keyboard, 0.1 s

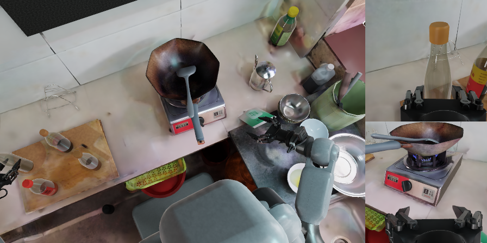R 306 1106 375, -63 59 51, 64 2 77, 89. L -712 1122 223, 5 52 85, 100 -3 -4, 54. Camera 1312, 0 94 33, 100 0 0

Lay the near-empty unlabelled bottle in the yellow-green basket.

L> d17 r12 k1 l2 x41
